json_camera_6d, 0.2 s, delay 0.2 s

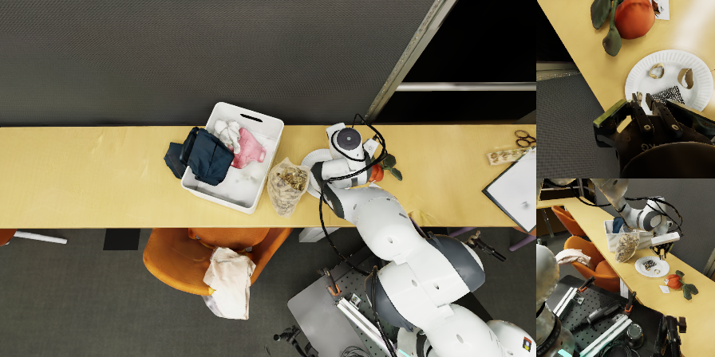R 279 -86 1169, 14 8 99, -46 89 -1, 27. Camera 1182, -1 -30 -95
{"arm": {"position": [0.279, -0.086, 1.169], "rotation": [0.878, 0.449, -0.165, -0.457, 0.889, -0.011], "gripper": 0.027}}

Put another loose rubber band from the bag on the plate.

{"arm": {"position": [0.277, -0.082, 1.205], "rotation": [0.874, 0.463, -0.152, -0.466, 0.885, 0.014], "gripper": 0.000}}
